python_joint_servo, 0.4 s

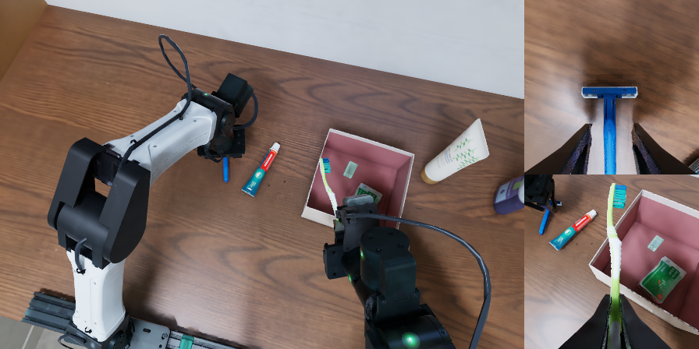R joints 27 61 37 -19 0 1, 288 -114 161, 66 31 -69, 42 -91 -1, 8. L joints -15 126 92 -47 -4 -30, 436 158 21, 15 5 -99, 29 -96 0, 36. Camera 141 -9 760, 33 8 -94, 24 -97 0
right.servo_j([0.463, 1.065, 0.650, -0.332, 0.004, 0.015])
right.gripper.move(0.008)
left.servo_j([-0.261, 2.197, 1.608, -0.828, -0.076, -0.528])
left.gripper.move(0.036)

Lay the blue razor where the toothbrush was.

right.gripper.move(0.002)
left.servo_j([-0.260, 2.198, 1.596, -0.814, -0.078, -0.525])
left.gripper.move(0.037)
